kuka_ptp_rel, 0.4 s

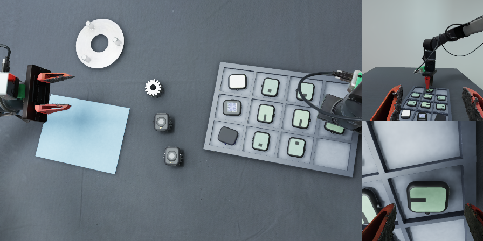R joints 21 122 -77 -16 -75 70, 410 -387 47, 0 0 -100, -39 -92 0, 58. L joints -14 137 -101 -104 63 126, 456 140 243, -3 -97 26, -100 3 0, 53. Camera 298 -215 852, 15 21 -97, 0 -98 -21

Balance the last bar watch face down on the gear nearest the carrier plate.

R: PTP_REL {A1 -1.98, A2 0.91, A3 -1.59, A4 -1.38, A5 1.67, A6 -0.52}
R: GRIP(57.6)
L: GRIP(54.1)
